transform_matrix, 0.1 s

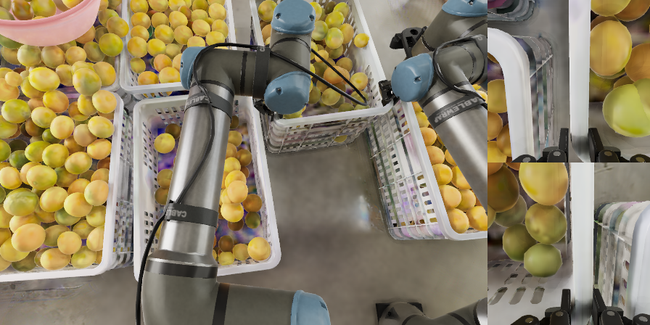R 646 -243 272, -8 -1 -100, 12 -99 0, 21. L 600 89 279, -9 -2 -100, 12 -99 1, 21. Camera 256 190 958, 29 -1 -96, -2 -100 1
right matrix: 0.990 0.116 -0.085 0.646 0.115 -0.993 -0.011 -0.243 -0.085 0.001 -0.996 0.272; gripper: 0.021
left matrix: 0.988 0.121 -0.094 0.600 0.120 -0.993 -0.021 0.089 -0.096 0.009 -0.995 0.279; gripper: 0.021

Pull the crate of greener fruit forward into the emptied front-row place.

right matrix: 0.990 0.116 -0.084 0.647 0.115 -0.993 -0.011 -0.242 -0.084 0.001 -0.996 0.272
left matrix: 0.989 0.121 -0.091 0.604 0.119 -0.993 -0.021 0.090 -0.092 0.010 -0.996 0.279
